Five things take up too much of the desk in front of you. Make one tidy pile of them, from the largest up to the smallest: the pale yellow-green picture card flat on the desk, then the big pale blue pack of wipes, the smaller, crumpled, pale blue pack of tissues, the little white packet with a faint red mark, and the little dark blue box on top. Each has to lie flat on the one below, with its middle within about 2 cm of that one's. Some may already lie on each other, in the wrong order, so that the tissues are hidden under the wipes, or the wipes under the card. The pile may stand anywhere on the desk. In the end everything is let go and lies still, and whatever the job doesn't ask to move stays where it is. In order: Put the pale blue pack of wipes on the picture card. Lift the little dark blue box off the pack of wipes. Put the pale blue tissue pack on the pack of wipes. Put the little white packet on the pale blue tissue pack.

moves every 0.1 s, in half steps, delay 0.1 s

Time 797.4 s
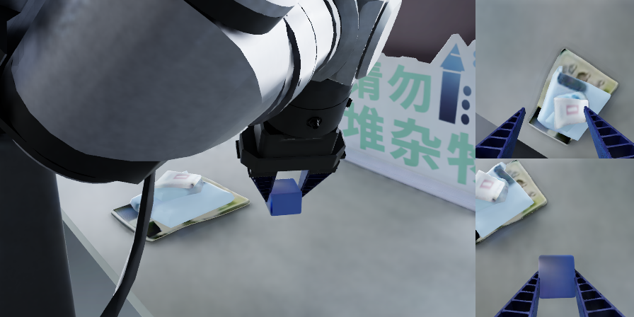C522 R513576405491583556599500515041e491511310 L472572447506598520597500474080e443495494

R389494589 L445502613
R391494587 L443504611
R391492587 L444504611
R391492587 L444504611
R412502568 L450504598
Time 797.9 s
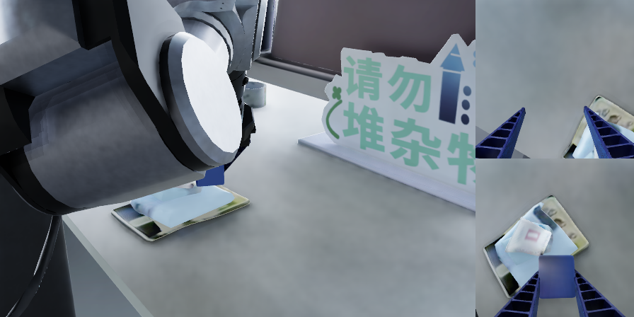C522 R487576427492583556599500515041e484527326 L460572477506598520596499473080e417482512

R434512550 L456504584e411468512
R467512521 L476502545e450490504
R487502507 L494500513
hold
hold
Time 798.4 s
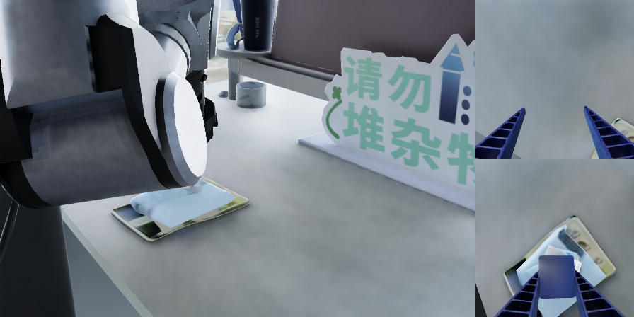C522 R476577435490582556599500517041e479532335 L453572491506598520596500474080e402476515

hold
R496506503
R496512503
R496514503
R496516501
R496510501500500500523
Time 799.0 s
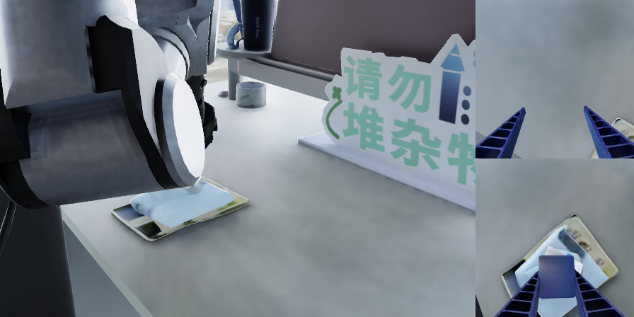C522 R476579436490582556599500516041e479532335 L453572491506598520596500474080e402476515

R496504499500500500523
R498500500500498500515
hold
hold
hold
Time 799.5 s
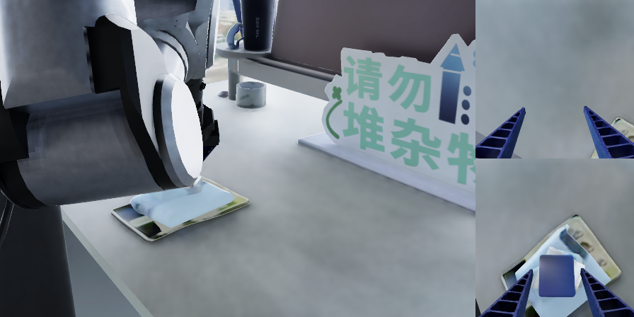C522 R476580436490582556599500517063e479532335 L453572491506598520596500474080e402476515

hold
R500470500
R500438500
R544434485504500499525
R590450460504500499525
R608474450500504498529
R596484459502504498517
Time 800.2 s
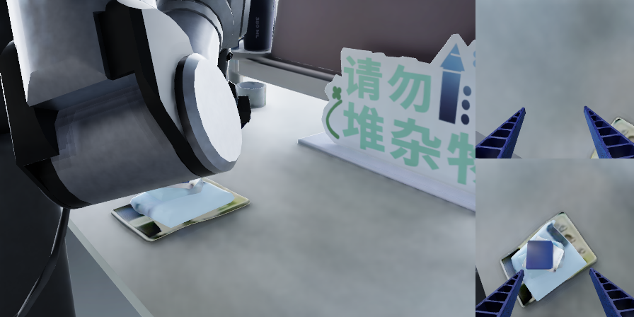C522 R486569429489582556598501518091e485530333 L453572491506598520596500474080e402476515

R555494477502502498508
R519500492
hold
hold
hold
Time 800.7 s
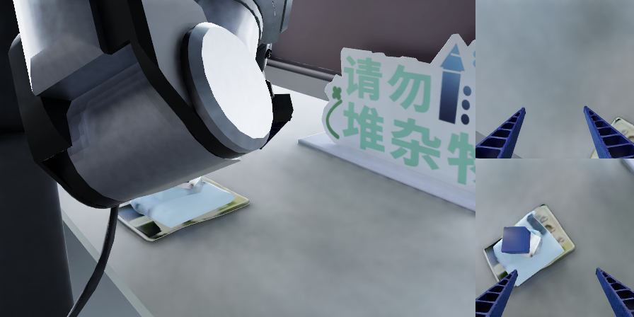C522 R496567425490582557599500517103e490526328 L453572491506598520596500474080e402476515

hold
hold
hold
hold
hold
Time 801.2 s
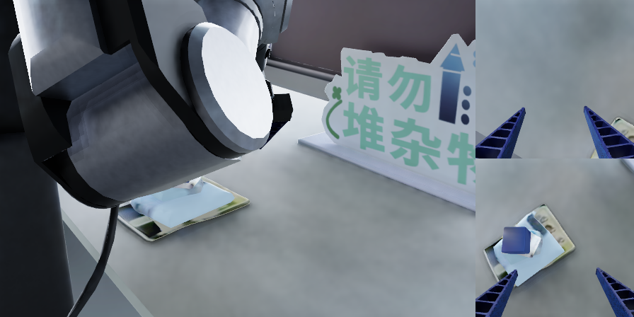C522 R496567425490582557599500517103e490526328 L453572491506598520596500474080e402476515

hold
hold
hold
hold
hold
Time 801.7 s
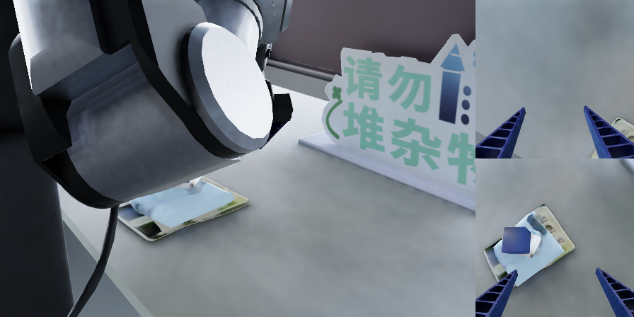C522 R496567425490582557599500517103e490526328 L453572491506598520596500474080e402476515

done
